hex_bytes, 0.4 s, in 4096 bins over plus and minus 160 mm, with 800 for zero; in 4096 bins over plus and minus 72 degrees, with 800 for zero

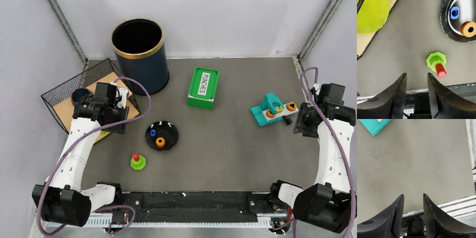R 417 778 376, 14 90 41, 94 1 -35, 30. L -246 780 395, 4 91 41, 98 4 -19, 33. Camera 965, -3 87 48, 100 3 0

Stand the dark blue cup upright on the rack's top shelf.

800800800800800800A757E58308127F08027EE9C1
